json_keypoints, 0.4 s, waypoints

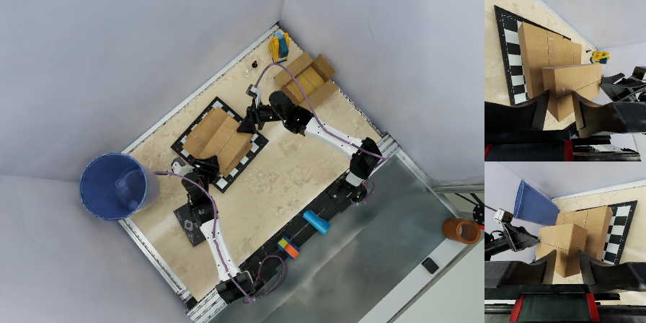R 472 -84 236, 60 70 -38, 33 -65 -69, 49. L 443 96 220, 63 -47 -61, 12 -72 68, 48. Camera 276 84 1353, 8 -7 -99, -66 -75 0
{"right": {"points": [399.6, -168.0, 281.5, 460.5, -61.3, 259.5, 482.9, -105.9, 212.4]}, "left": {"points": [367.4, 152.6, 293.7, 447.4, 71.2, 243.3, 439.2, 120.7, 196.8]}}

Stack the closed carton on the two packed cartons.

{"right": {"points": [485.6, -137.9, 283.0, 540.9, -27.9, 262.7, 564.5, -70.0, 214.2]}, "left": {"points": [464.0, 155.7, 306.8, 537.2, 62.4, 268.3, 536.9, 107.7, 217.7]}}
